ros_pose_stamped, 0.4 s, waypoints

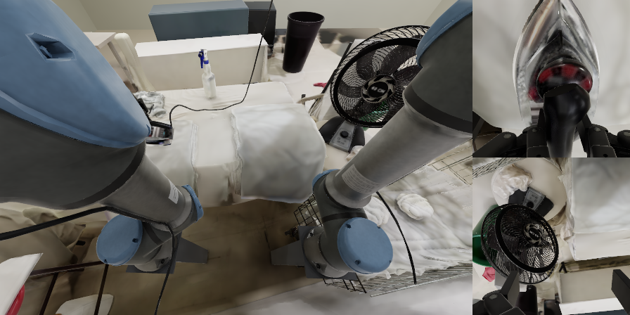R 261 -538 721, 47 3 -88, -3 100 2, 87. L 439 399 192, 11 -15 -98, 99 13 9, 31. Camera -49 3 660, 57 3 -82, 3 -100 -1
right_pose: {position: {x: 0.2613, y: -0.5383, z: 0.7213}, orientation: {x: -0.010, y: 0.969, z: 0.013, w: 0.245}}
right_gripper: {position: 0.0874}
left_pose: {position: {x: 0.4388, y: 0.3990, z: 0.1923}, orientation: {x: 0.659, y: 0.747, z: -0.023, w: 0.091}}
left_gripper: {position: 0.0306}

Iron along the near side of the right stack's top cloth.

right_gripper: {position: 0.0875}
left_pose: {position: {x: 0.3915, y: 0.3022, z: 0.1364}, orientation: {x: 0.661, y: 0.742, z: -0.030, w: 0.110}}
left_gripper: {position: 0.0000}
